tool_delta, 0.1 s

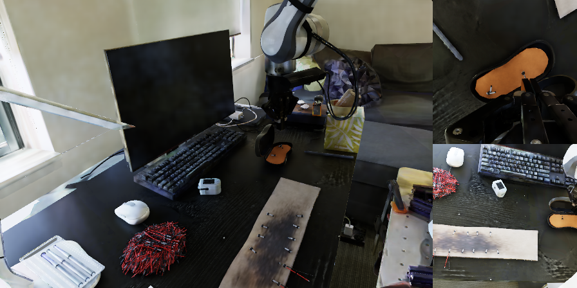R 184 368 868, 5 100 -2, -85 3 -53, 3. Camera 497, -2 44 90, 100 5 0

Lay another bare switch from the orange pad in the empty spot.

R504525506500499498497
